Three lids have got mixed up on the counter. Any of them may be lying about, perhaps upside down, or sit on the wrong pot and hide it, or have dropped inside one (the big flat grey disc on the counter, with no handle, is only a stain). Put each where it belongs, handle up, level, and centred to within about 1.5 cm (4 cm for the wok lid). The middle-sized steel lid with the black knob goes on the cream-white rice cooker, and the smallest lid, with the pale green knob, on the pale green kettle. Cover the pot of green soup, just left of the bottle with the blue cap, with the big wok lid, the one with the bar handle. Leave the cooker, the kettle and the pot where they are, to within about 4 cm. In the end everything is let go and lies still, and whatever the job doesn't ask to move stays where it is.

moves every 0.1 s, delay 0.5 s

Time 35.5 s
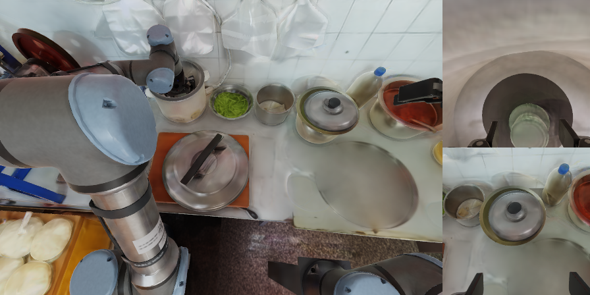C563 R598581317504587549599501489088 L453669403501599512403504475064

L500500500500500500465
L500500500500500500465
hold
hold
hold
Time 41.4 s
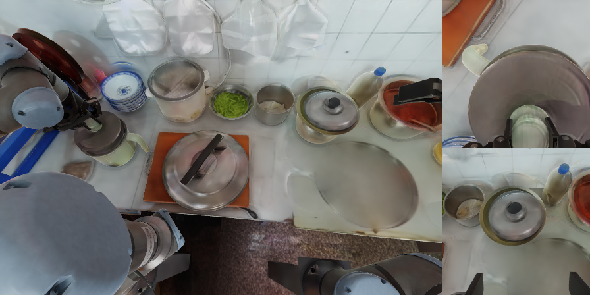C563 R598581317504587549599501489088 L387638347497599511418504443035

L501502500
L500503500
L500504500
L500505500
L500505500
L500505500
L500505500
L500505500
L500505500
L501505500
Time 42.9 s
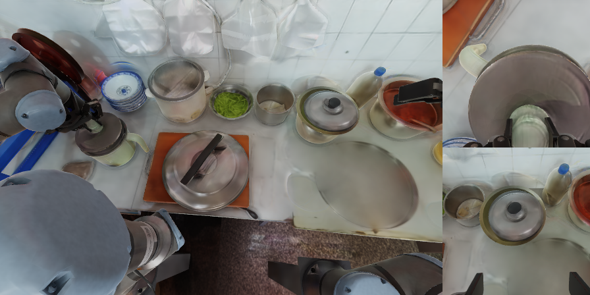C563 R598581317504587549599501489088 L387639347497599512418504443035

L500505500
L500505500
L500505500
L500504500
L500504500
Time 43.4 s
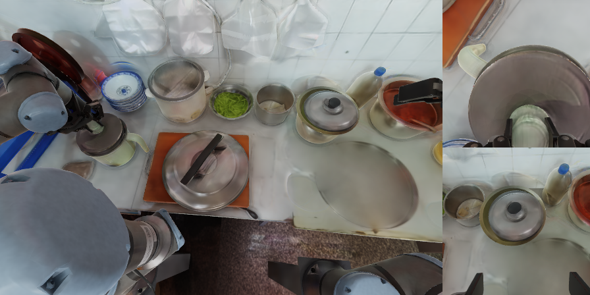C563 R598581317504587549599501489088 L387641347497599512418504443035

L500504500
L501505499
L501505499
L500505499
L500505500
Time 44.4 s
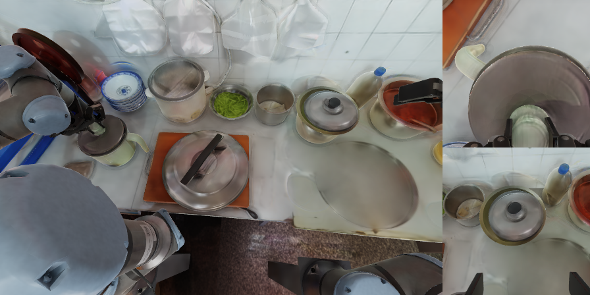C563 R598581317504587549599501489088 L387643347497599512418504443035

L500505500
L500505500
L500505500
L500505500
L500505499
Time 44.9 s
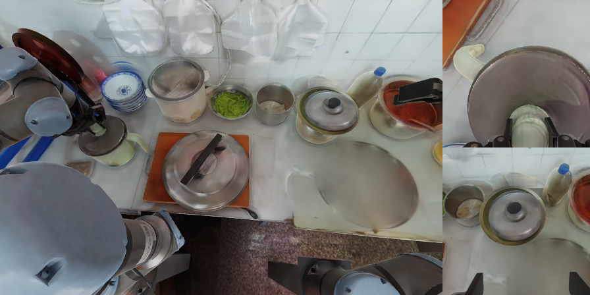C563 R598581317504587549599501489088 L387644347497599512418504443035

L500504499
L500504499
L500505500
L500505500
L500505500
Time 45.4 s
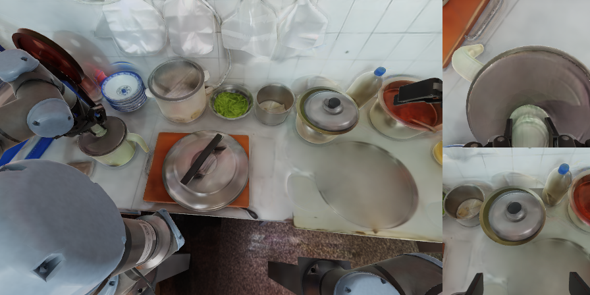C563 R598581317504587549599501489088 L387646347497599512418504443035

L500505500
L500505500
L500505500
L500505500
L500505500
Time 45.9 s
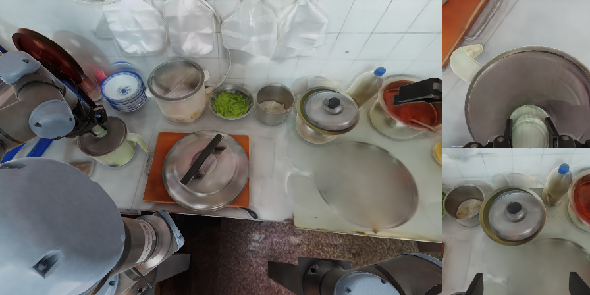C563 R598581317504587549599501489088 L387647347497599512418504443035

L501504500
L501504499
L501504499
L500505499
L500505500
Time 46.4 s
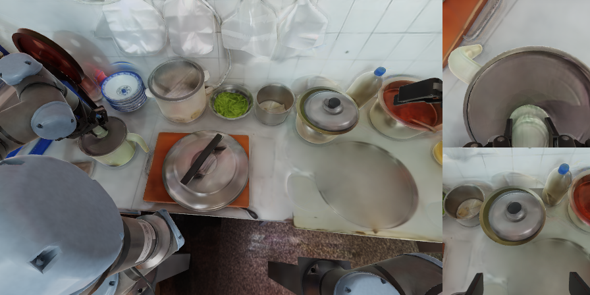C563 R598581317504587549599501489088 L387648347497599512418504443035

L500505500
L500500500
hold
L500499500
L501498500
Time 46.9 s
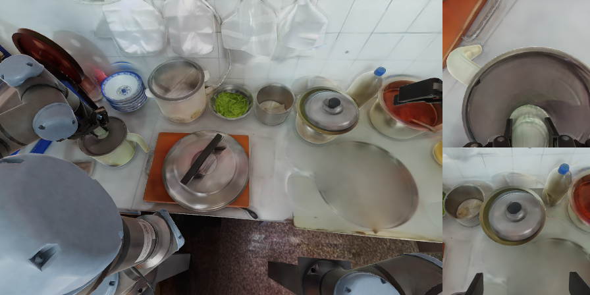C563 R598581317504587549599501489088 L387649347497599512418504443035

L500498500
L500498500500500500535
L500499500500500500535
L500499500501500500535
L500499500501500500535
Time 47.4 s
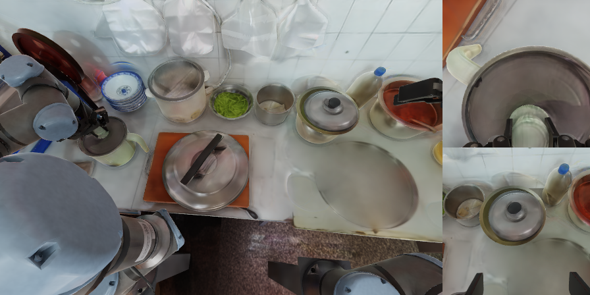C563 R598581317504587549599501489088 L387649347497599512418504443035

L500499500500500500533
L500500500500500500516
hold
hold
hold
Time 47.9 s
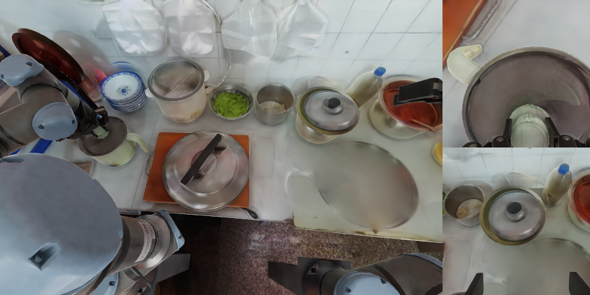C563 R598581317504587549599501489088 L387648347497599512418504443054

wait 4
L500491500
L500482499
L501463497500500500518
L501447496500500500518
L502435493500500500518
L502427491500500500518
L502442492500500501509
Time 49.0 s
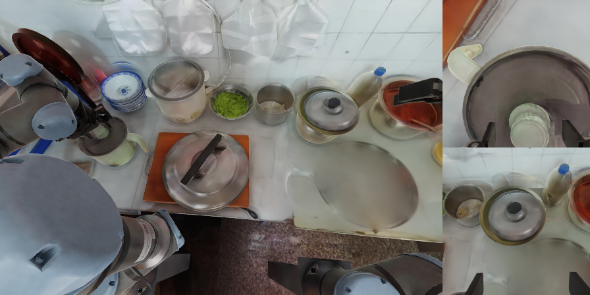C563 R598581317504587549599501489088 L387647347497599512418504443070

L502459494
L501476496
L501488498
L500494499
L500497499
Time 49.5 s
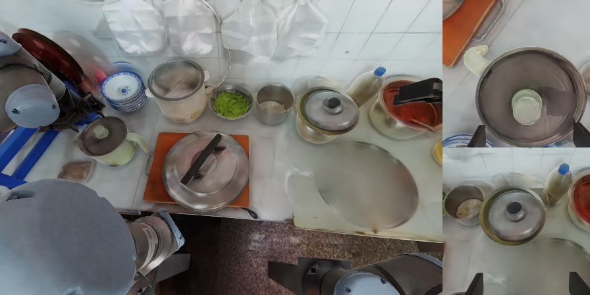C563 R598581317504587549599501489088 L387633346497599512418504443088

hold
hold
hold
hold
hold
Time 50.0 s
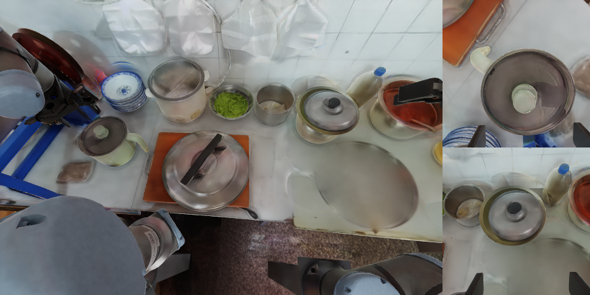C563 R598581317504587549599501489088 L388625345496599512418504443088

R499503506
R498513522
R496528544
R495548567499499500500
R496568584
R499585593498499499500
R501571573
R505578569
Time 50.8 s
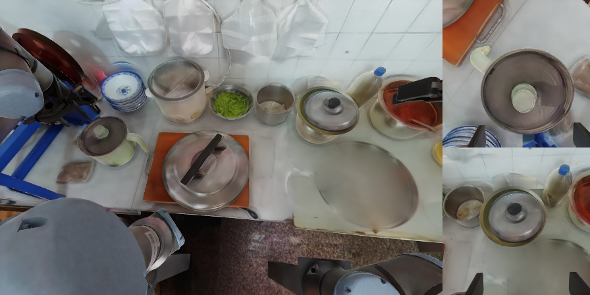C563 R597582319504587549599501489088 L387624345496599512418504443088

R507579561
R509578554499499500500
R508567542
R506547528
R504529516
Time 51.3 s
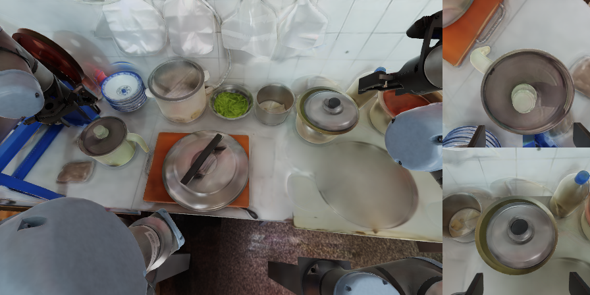C563 R597600342504588548600500490088 L387625345496599512418504443088

R503516508
R502508503
R501504501
R500502500
hold
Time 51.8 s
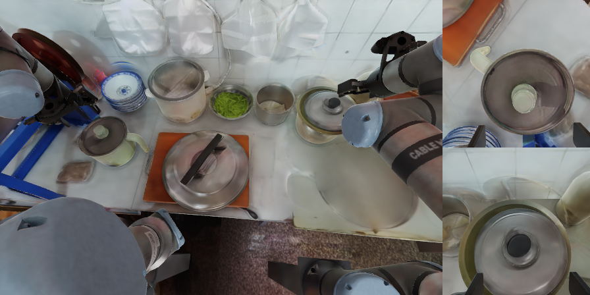C563 R599620357504588547600500491088 L387625345496599512418504443088

hold
hold
hold
R498513509
R495541524
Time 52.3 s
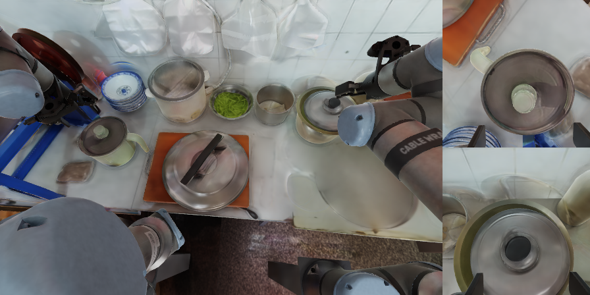C563 R600624358504588547600500491088 L387625345496599512418504443088

R494555531
R494550527
R496536519
R498521511
R499511506
R499506503
R499503502
hold
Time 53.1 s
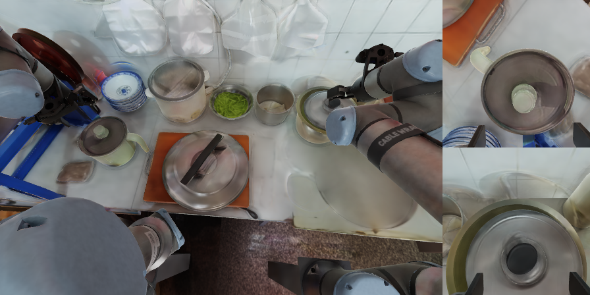C563 R599634364504588547600500491088 L387625345496599512418504443088

hold
hold
hold
hold
R501504502
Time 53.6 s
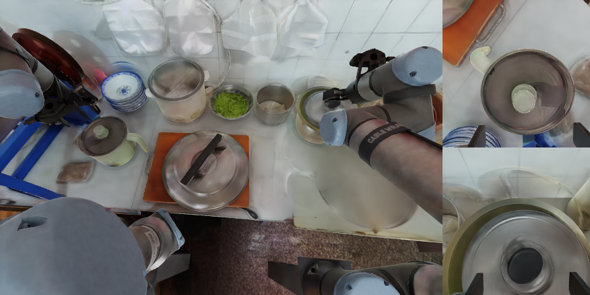C563 R598638366504588547600500491088 L387625345496599512418504443088

R501510505
R501511506
R501514508
R501516508
R501516508
R501516508
R502513506
R502510505
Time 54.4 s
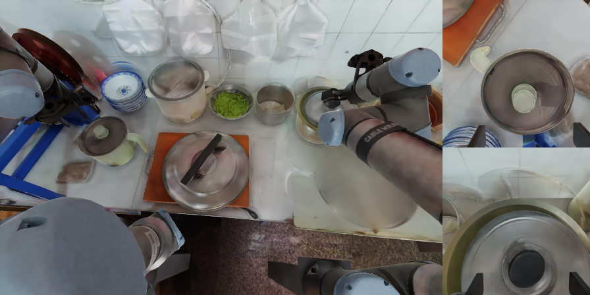C563 R598639367504588547600500491088 L387625345496599512418504443088

R502507503499500500460
R501504502499500500460
R501502501500500500460
hold
R501500500500500500460
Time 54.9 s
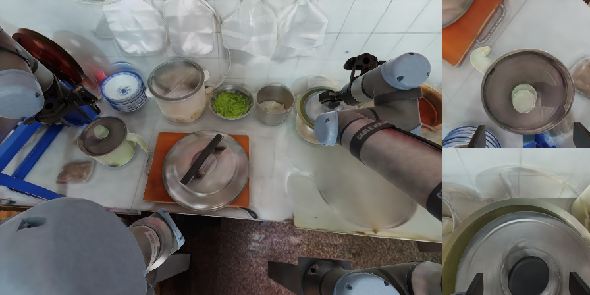C563 R598644370504588547600500491088 L387625345496599512418504443088

R501500500500500500460
R501500500500500500460
R500500500500500500460
R500500500500500500460
R500500500500500500460
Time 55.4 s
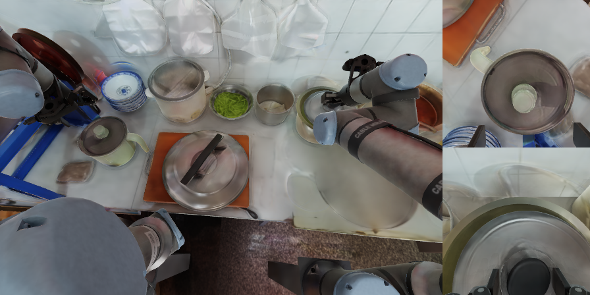C563 R598645370504588547600500491047 L387625345496599512418504443088

R500500500500500500460
hold
hold
hold
hold
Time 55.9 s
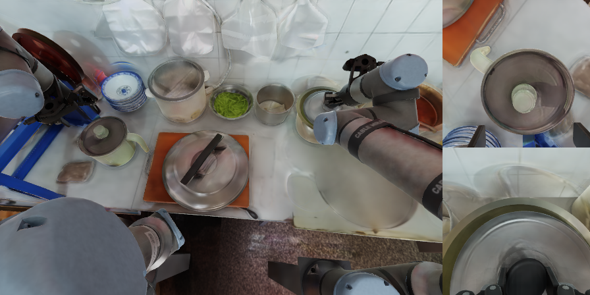C563 R599645370504588547600500491042 L387625345496599512418504443088

R499491499
R497483498
R490464494
R483446490
R484452491
R487463493
R492477495
R496488498
R498494499
hold
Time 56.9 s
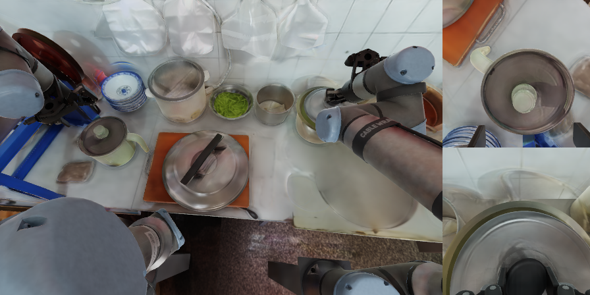C563 R597639369504588546600500491042 L387625345496599512418504443088

R501502501
R501504501
R501504501
R501504501
R501504500
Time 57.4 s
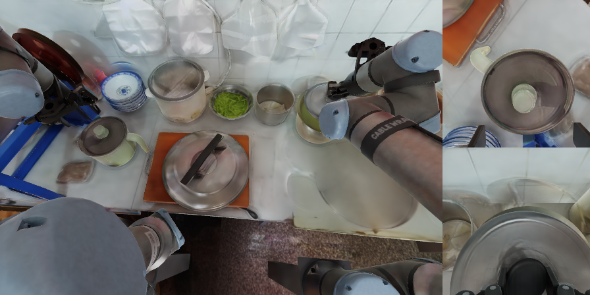C563 R594630367504588547600500491042 L387625345496599512418504443088

R501503500
R501502500
hold
hold
hold
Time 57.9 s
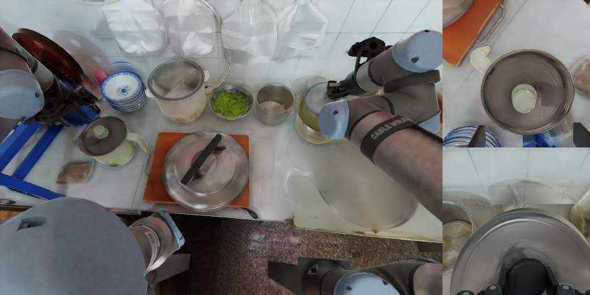C563 R594631367504588547600500491042 L387625345496599512418504443088

hold
R490498505
R465496521499500500490
R424492541
R376489559498500500490
R389491551
R353491553
R386493537
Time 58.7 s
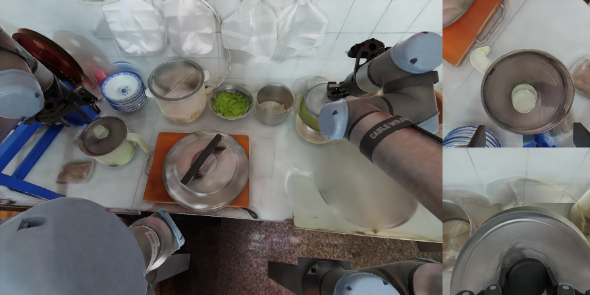C563 R593631368504588547600500491042 L387625345496599512418504443088

R350493535
R383495524
R350495518
R384497511
R362497503502500500490
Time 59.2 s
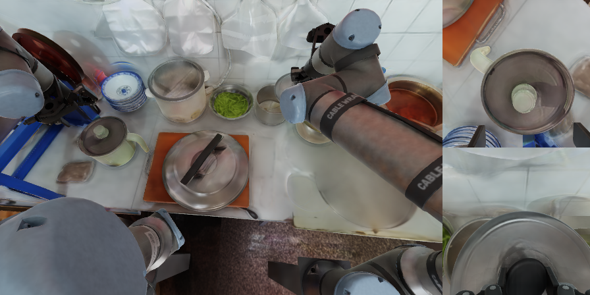C563 R560629384504589545600500491042 L387625345496599512418504443088

R396498500
R389498494
R406499491
R430499492
R454499494
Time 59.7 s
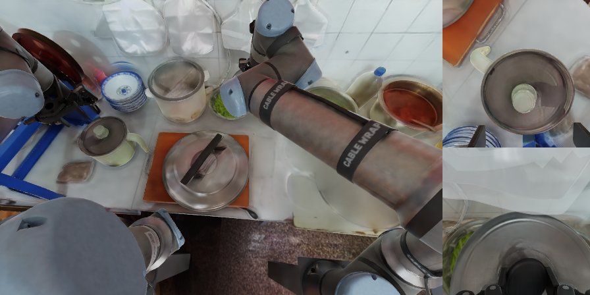C563 R526628391504589545600500491042 L387625345496599512418504443088

R474499496
R486499498
R494500499
hold
R503500501
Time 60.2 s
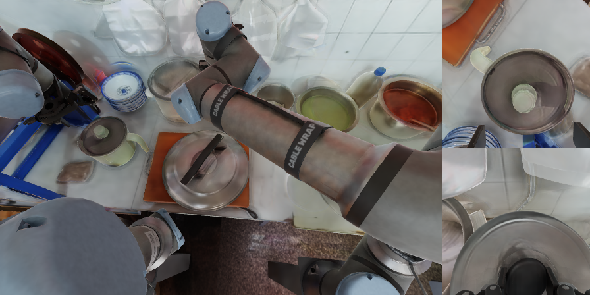C563 R496627390504589546600500491042 L387625345496599512418504443088

R504500501
R505500501
R504500501
R504500501
R503499500
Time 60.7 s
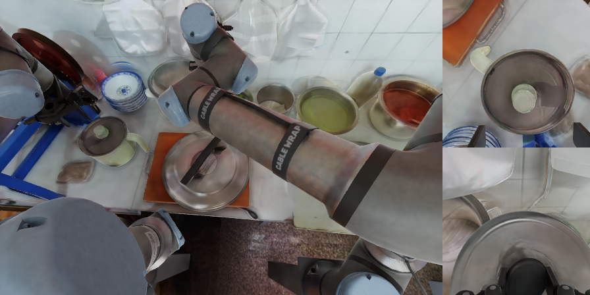C563 R490627389504589546600500491042 L387625345496599512418504443088

R501499500
hold
hold
hold
hold
R493499503
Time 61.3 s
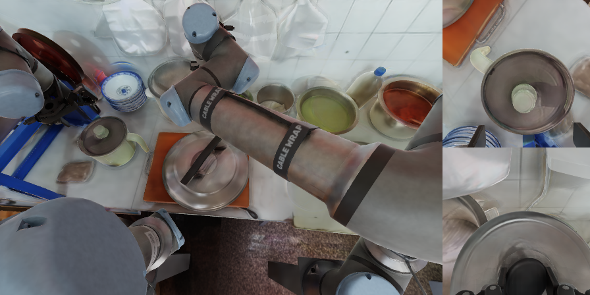C563 R491627390504589546600500491042 L387625345496599512418504443088

R478498510
R456496520
R433497530
R415498536
R404500538
R404504534
R413506528
R432507520
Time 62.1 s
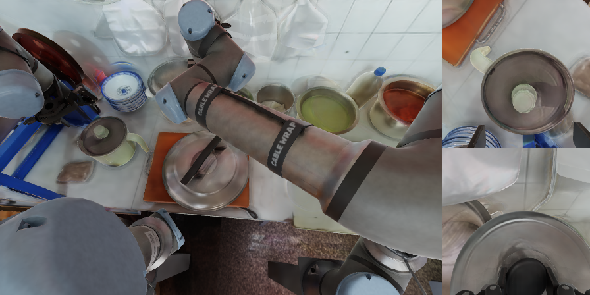C563 R487626392504588546600500491042 L387625345496599512418504443088

R454507512
R473505507
R486504503
R493503502
R496503501
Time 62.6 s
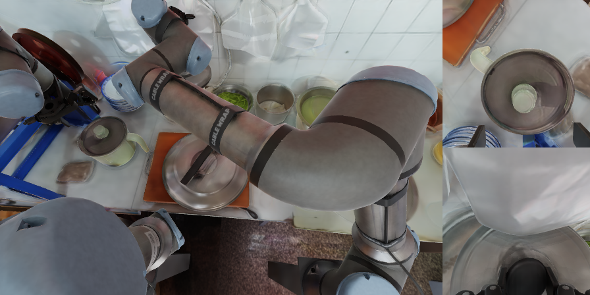C563 R460626403504588546600500491042 L387625345496599512418504443088

R498503500
R499502500
hold
hold
hold
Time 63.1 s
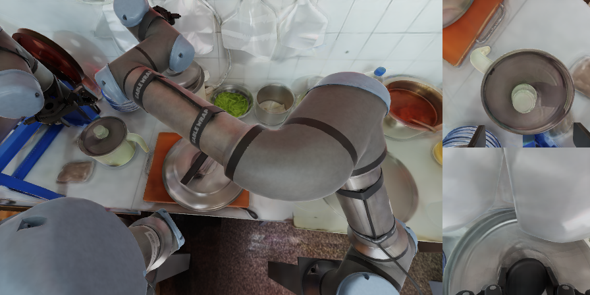C563 R452627406504588546600500491042 L387625345496599512418504443088

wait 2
R499504500
R499507500
R498510500
R498513500
R498512500
R498511500
R498509500
R498508500
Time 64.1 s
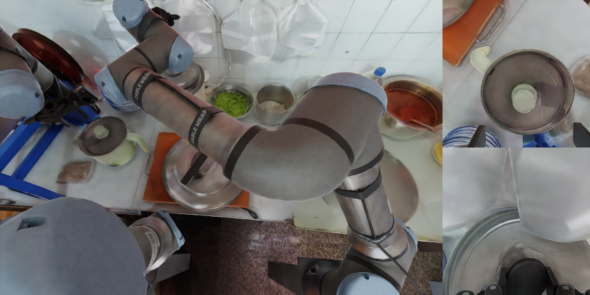C563 R451628406504589546600500491042 L387625345496599512418504443088

R499506500
R499504500
R500503500500500500528
R500502500500500500528
R500502500500500500528
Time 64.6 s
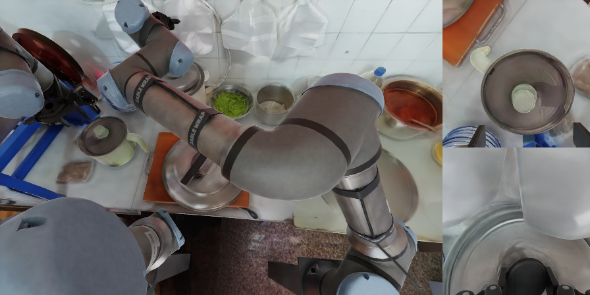C563 R451631406504589546600500491042 L387625345496599512418504443088

R500502500500500500528
R500502500500500500526
R500501500500500500508
hold
hold
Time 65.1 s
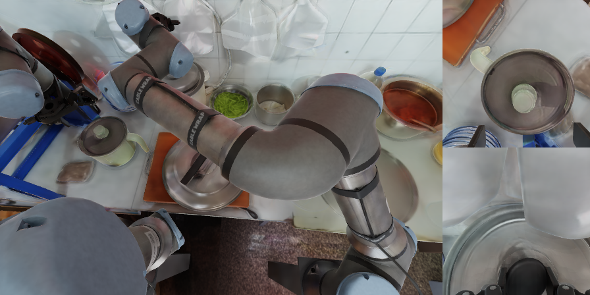C563 R450632406504588547600500491044 L387625345496599512418504443088

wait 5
R500491499
R501482497
R503466492
R504451487
R504455489
R503466491
R502478495
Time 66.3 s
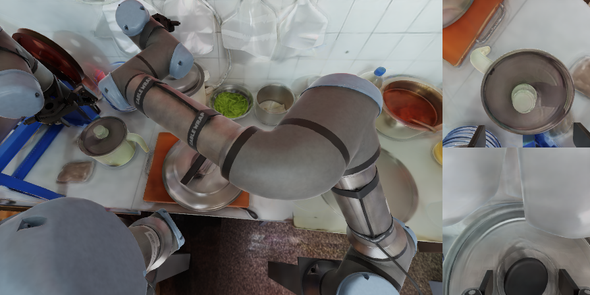C563 R451632406504588546600500491070 L387625345496599512418504443088

R501487497
R500491499
R500493499
R500495500
R500497500
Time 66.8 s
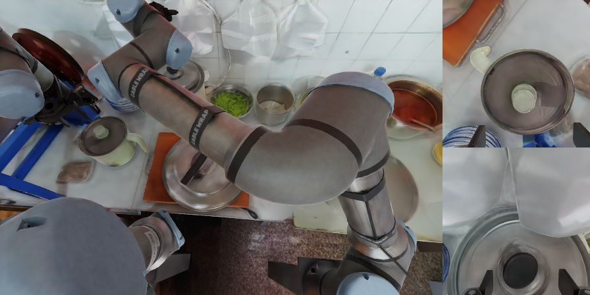C563 R451622403505589546600500491070 L387625345496599512418504443088

hold
hold
hold
hold
hold
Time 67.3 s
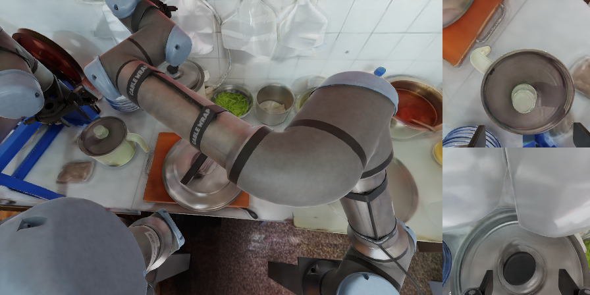C563 R452620402504588546600500491070 L387625345496599512418504443088

R501502495499501500500
R503504479496503502500
R508508455492506504500
R515513426486509507500
R524518398481514509500
R535523375477517510500
R530520397481515507500
R539523386480517506500
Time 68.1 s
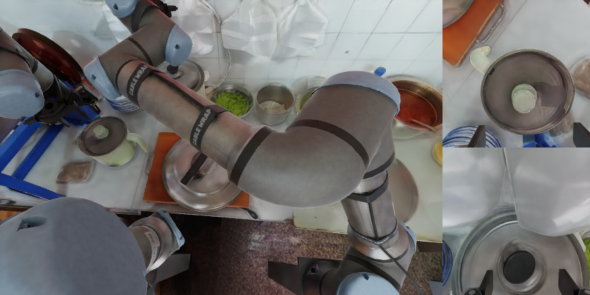C563 R452620400504589545599501489070 L387625345496599512418504443088

R547526379479519505500
R539522403483515503500
R546524397482516503500
R549525400482516501500
R549525405483516501500
